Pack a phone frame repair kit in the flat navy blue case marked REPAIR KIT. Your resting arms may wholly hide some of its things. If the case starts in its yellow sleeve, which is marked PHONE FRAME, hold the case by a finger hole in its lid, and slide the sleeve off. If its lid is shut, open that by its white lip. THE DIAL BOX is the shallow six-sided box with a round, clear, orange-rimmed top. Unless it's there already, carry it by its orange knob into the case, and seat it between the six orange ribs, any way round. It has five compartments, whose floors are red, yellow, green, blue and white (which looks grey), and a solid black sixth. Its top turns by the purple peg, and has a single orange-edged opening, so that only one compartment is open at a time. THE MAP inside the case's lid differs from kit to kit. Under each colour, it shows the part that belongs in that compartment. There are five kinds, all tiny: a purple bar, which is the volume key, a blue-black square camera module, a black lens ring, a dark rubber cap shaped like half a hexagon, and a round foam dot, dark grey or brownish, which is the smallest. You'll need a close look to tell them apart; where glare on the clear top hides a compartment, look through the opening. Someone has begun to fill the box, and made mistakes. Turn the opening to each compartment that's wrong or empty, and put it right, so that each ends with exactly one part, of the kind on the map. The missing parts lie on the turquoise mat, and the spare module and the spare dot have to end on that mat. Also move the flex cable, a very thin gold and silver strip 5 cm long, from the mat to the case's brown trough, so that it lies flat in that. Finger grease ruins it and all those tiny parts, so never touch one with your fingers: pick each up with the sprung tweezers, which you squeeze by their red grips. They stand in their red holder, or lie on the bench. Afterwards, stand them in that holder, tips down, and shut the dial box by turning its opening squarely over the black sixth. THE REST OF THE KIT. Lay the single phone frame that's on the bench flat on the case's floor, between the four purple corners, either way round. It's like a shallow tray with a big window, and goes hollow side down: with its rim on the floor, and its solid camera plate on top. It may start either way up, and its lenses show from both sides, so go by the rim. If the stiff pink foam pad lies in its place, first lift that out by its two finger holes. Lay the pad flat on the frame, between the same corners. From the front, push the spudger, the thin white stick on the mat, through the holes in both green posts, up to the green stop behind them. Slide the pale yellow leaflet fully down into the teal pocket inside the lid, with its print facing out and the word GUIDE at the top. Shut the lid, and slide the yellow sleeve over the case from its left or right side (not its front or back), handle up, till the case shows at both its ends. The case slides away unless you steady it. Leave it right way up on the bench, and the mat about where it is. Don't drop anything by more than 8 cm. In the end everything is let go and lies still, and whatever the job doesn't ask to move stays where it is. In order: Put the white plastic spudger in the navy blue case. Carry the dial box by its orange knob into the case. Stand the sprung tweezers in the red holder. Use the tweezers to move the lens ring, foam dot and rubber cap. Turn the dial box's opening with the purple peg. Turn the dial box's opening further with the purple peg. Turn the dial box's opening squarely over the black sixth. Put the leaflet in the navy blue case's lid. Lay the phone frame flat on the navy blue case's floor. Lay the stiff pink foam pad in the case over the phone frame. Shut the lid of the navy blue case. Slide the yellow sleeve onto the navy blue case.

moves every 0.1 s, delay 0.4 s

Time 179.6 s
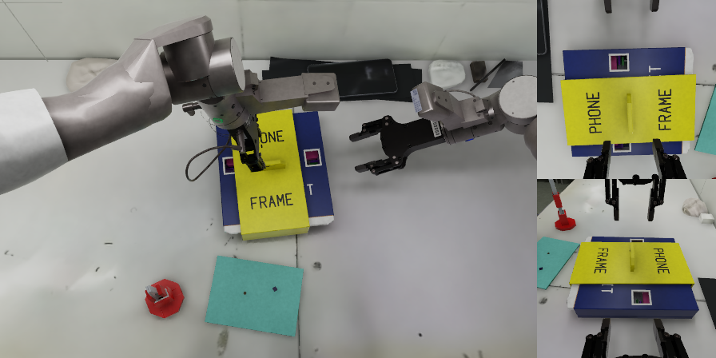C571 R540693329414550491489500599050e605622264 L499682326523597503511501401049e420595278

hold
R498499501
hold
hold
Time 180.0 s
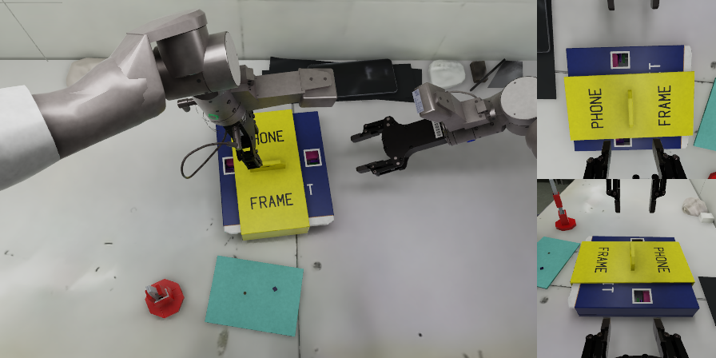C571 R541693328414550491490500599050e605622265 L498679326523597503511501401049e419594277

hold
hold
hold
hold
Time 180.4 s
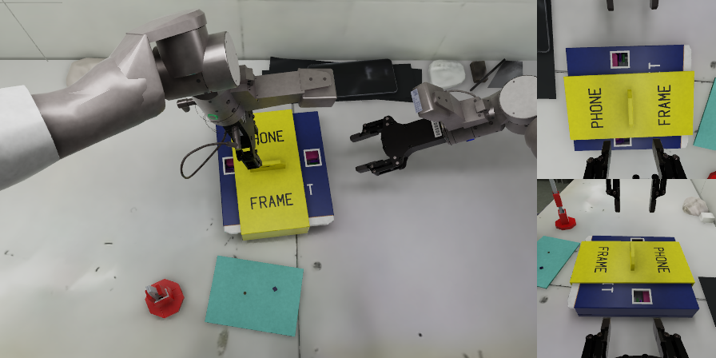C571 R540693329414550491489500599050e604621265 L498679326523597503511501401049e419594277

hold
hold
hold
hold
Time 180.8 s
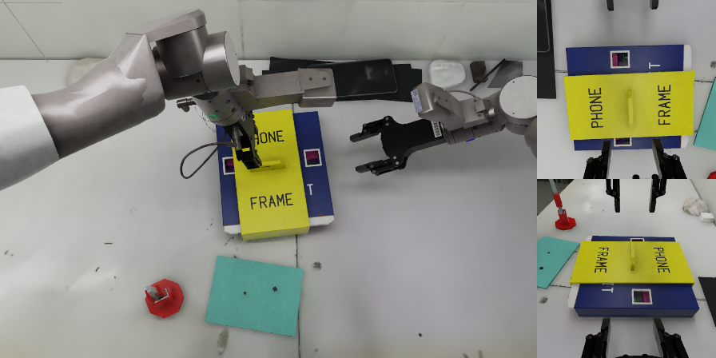C571 R540693329414550491490500599050e604621265 L498679326523597503511501401049e419593277

hold
hold
hold
hold
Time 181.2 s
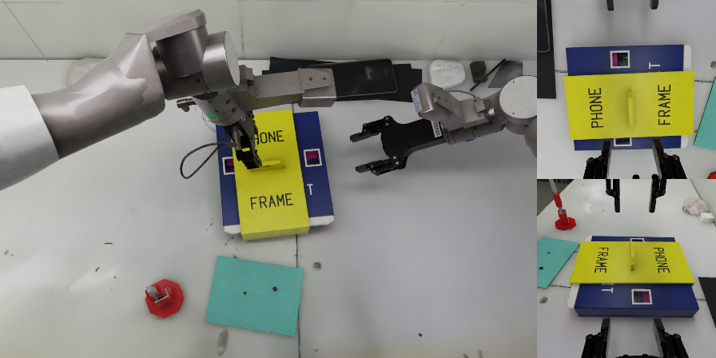C571 R540693329414550491490500599050e604621265 L498679326523597503511501401049e419593277

hold
hold
hold
hold
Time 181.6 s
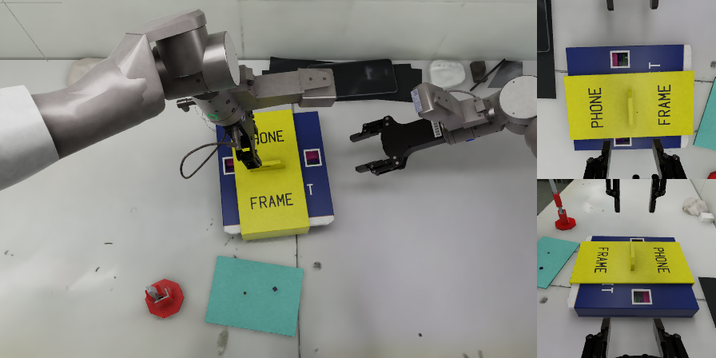C571 R540693329414550491490500599050e604621265 L498679326523597503511501401049e419593277

done
